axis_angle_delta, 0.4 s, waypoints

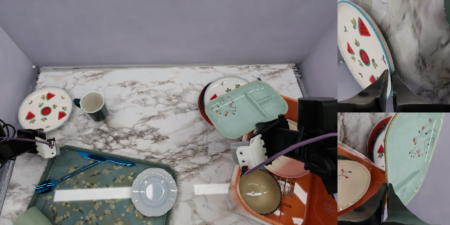R 381 -238 243, 50 41 -76, 69 35 64, 3. L 466 460 20, 63 -35 -69, -74 2 -68, 7. Camera 159 -2 772, 45 -1 -89, -1 -100 0

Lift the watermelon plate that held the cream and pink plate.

right position: -3.3 -4.6 1.5; rotation: 0.19 0.12 -0.97 8.0; gripper: 0.0
left position: 0.4 -0.7 2.5; rotation: -0.33 0.88 0.34 2.7; gripper: 0.0
